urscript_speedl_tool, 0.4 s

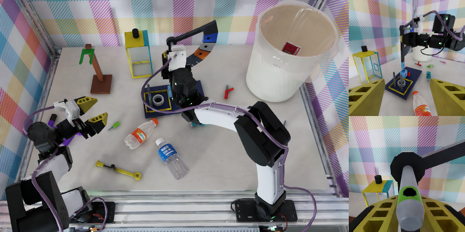R -16 675 644, -17 -6 98, 99 1 17, 22. L -247 708 440, 79 -7 61, 61 -1 -79, 63. Camera 948, -1 87 50, 100 1 0

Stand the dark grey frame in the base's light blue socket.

speedl(in_tool([-0.002, -0.002, -0.001, 0.00, 0.00, 0.00]), a=5) # right
rq_move(255) # right
speedl(in_tool([0.000, 0.000, 0.000, 0.00, 0.00, 0.00]), a=5) # left
rq_move(81) # left
